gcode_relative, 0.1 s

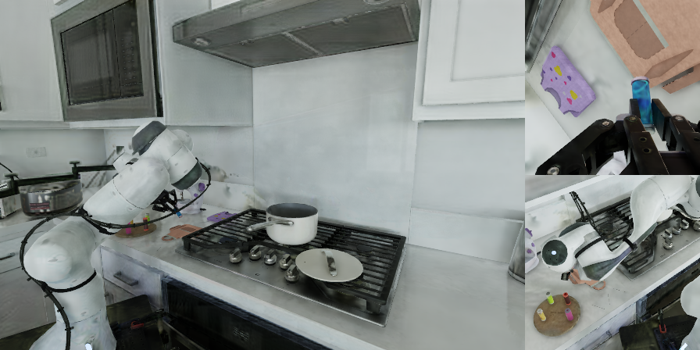R 447 -380 90, -2 -63 -77, 33 72 -60, 15. Camera -811 -56 465, 82 -54 -17, -55 -84 -1

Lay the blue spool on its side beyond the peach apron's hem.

G91 G1 X-3.8 Y-9.8 Z-3.7 A1.5 B2.7 C1.3 S0.4
